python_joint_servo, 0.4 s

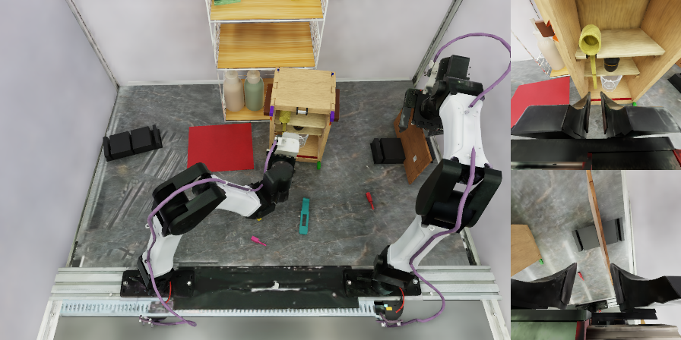R joints -18 102 97 -58 0 -4, 385 -418 183, 46 -11 -88, -23 -97 0, 70. L joints -59 117 57 55 -50 -1, 371 -48 119, 99 -13 -5, -14 -99 -5, 18. Camera -189 12 955, 50 2 -87, 0 -100 -3
right.servo_j([-0.313, 1.774, 1.691, -1.009, -0.005, -0.062])
right.gripper.move(0.070)
left.servo_j([-1.022, 2.042, 0.993, 0.959, -0.877, -0.009])
left.gripper.move(0.018)

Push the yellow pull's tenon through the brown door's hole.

left.servo_j([-1.040, 2.014, 0.989, 0.988, -0.909, -0.013])
